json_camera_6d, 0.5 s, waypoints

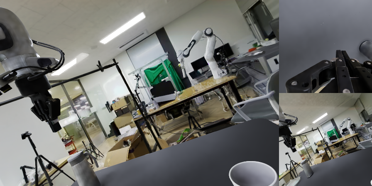R -259 106 429, 34 92 17, -83 21 51, 1. Camera 385, -44 -90 0
{"arm": {"position": [-0.259, 0.106, 0.429], "rotation": [-0.438, 0.316, -0.842, -0.831, 0.215, 0.513], "gripper": 0.001}}

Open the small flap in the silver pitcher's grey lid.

{"arm": {"position": [-0.314, 0.162, 0.559], "rotation": [-0.376, 0.291, -0.880, -0.848, 0.276, 0.453], "gripper": 0.000}}
